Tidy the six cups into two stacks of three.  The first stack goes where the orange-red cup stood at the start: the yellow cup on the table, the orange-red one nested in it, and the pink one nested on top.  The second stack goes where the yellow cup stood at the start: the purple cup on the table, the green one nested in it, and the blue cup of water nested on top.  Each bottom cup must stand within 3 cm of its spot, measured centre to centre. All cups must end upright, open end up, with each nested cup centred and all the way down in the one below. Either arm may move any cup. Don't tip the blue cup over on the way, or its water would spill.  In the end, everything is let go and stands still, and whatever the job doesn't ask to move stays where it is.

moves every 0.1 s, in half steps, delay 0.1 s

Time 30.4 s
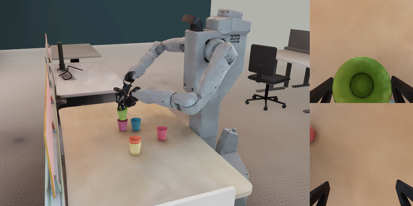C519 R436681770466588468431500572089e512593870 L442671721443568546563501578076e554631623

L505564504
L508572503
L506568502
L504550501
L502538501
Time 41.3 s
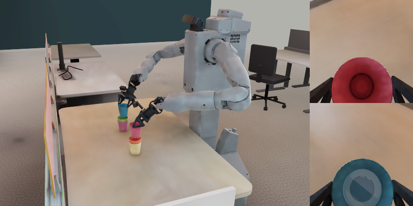C519 R445667720461569439416500554076e503610853 L471666639429569517523500597076e609612590

R490492499 L494498494
R492492497 L497498497
R494492498
R494492498
R494492498
R496494499
R498498499
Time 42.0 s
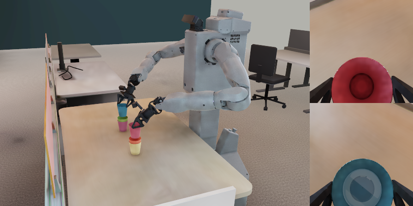C519 R444666720460569439416500554076e503610853 L470666638429569516522500598076e608612590

R500500500
hold
R502514501 L503514503
R506528502 L504528508
R508554503 L506550508
R508570503 L504566506
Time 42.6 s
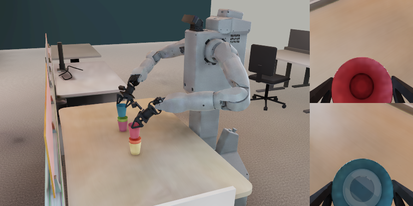C519 R442667720459567438416499555076e503611852 L468667638428567516522501598076e608613591

R508578503 L509578505
R510574501 L509574505
R507556498 L504554506
R503540499e510526491 L503542503
R499522497e508520494 L503526503
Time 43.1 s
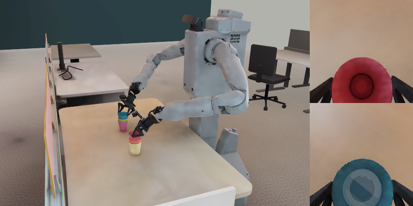C519 R444684720460569439416499554076e504616850 L469682638429568516522500598076e607618593

R503518499 L503520503e504516508
R506514500501498498515 L503512503500500500515e506512506
R506508500500498500515 L508514507501500498515
R506506502501500498511 L507508505501500498511
R503508503 L506506502
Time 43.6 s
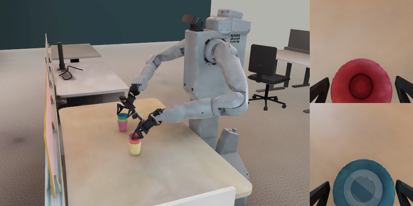C519 R444685720460568438416499554089e505618850 L469684639428568516522500598088e607620594

R505508504 L504506501
R505508504 L506508502
R504506501 L504504501
R502504501 L504502501
hold
R502492501 L500492500
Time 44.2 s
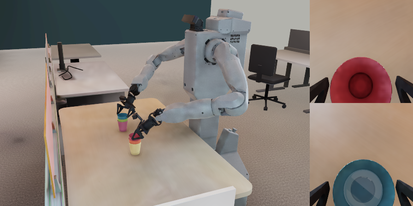C519 R444685720460568438416499554089e505617850 L470684639429568516522500598089e607620594

R500480500 L500482500
R501466504 L500466500
R498452506 L501450498
R505450521 L517448489
R515458537 L531452485
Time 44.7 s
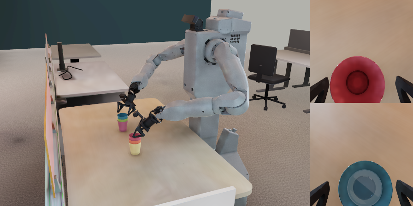C519 R445678720461568438416500554089e506615852 L471678640429569517522499598089e610617593

R523476548 L545472482
R521490550 L545486482
R520498541 L543496487
R515500524 L525498494
R512498519 L519498494
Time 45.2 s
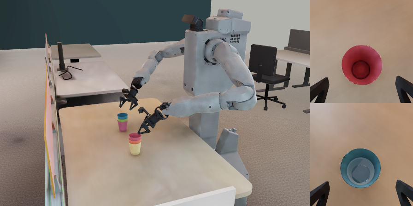C519 R449674729460568439416499554089e509610860 L481674636429569516522500598089e617610589

R510498519 L517496495
R512498519 L520496498
R508498520 L519496494
R509498518e516498514 L517496493
R509498516e516500514 L514496496
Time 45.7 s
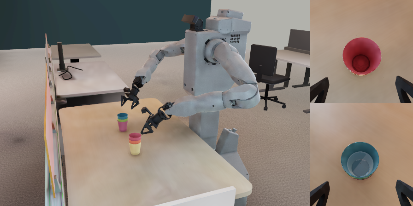C519 R451673733459568439416499555089e512608863 L485673635429569516522500598089e620607588

R513504517 L514496496e517496500
R511504512 L511498498
R506500508 L508504501
R503500503 L506504502
hold
